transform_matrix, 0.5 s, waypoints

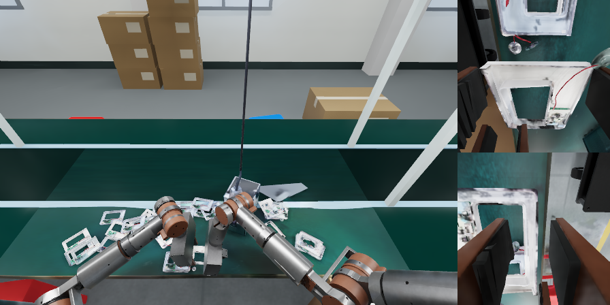R 476 70 81, -1 20 -98, -100 -2 1, 23. L 502 129 84, 0 -16 -99, 100 1 0, 65. Base. Camera 153 1 865, 75 0 -66, 0 -100 0
right matrix: 0.016 -1.000 -0.013 0.476 -0.979 -0.019 0.201 0.070 -0.201 0.009 -0.980 0.081; gripper: 0.023
left matrix: -0.010 1.000 -0.001 0.502 0.988 0.010 -0.156 0.129 -0.156 -0.002 -0.988 0.084; gripper: 0.065
base: 0.000 0.000 0.000

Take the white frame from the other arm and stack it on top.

right matrix: 0.015 -1.000 -0.013 0.476 -0.979 -0.018 0.203 0.065 -0.203 0.009 -0.979 0.105; gripper: 0.022
left matrix: -0.011 1.000 -0.002 0.502 0.988 0.010 -0.156 0.129 -0.156 -0.003 -0.988 0.084; gripper: 0.061
